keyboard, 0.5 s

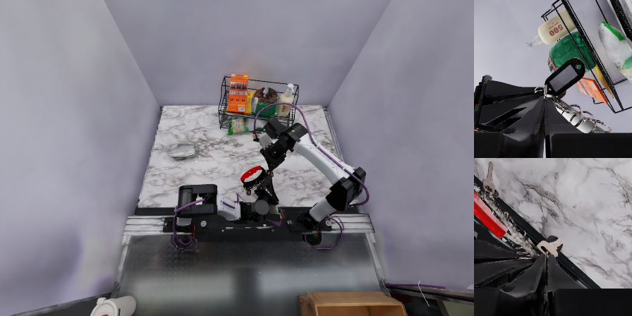R 158 760 374, -30 95 2, 69 20 69, 3. L 156 786 334, 57 10 81, -50 83 25, 1. Camera 956, 1 87 49, 100 -1 0

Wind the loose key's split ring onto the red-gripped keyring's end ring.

R> d4 f9 s1 k9 q2 l8 x3 L> d7 f5 s4 j1 x1
